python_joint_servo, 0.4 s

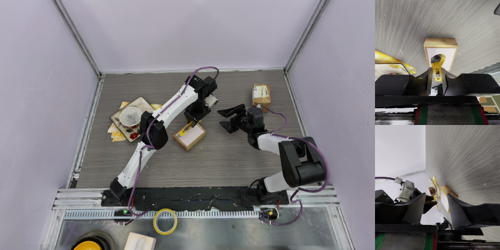R joints 11 83 28 29 -20 81, 349 -143 106, 76 50 -42, -35 -22 -91, 63. L joints -43 144 146 -91 0 3, 325 1 100, 2 -1 -100, -73 -68 0, 24. Camera -178 -1 944, 50 3 -86, -1 -100 -3
right.servo_j([0.190, 1.452, 0.483, 0.506, -0.346, 1.405])
right.gripper.move(0.063)
left.servo_j([-0.754, 2.506, 2.552, -1.595, 0.001, 0.058])
left.gripper.move(0.024)

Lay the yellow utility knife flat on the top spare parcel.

right.gripper.move(0.064)
left.servo_j([-0.760, 2.511, 2.547, -1.593, 0.000, 0.074])
left.gripper.move(0.000)
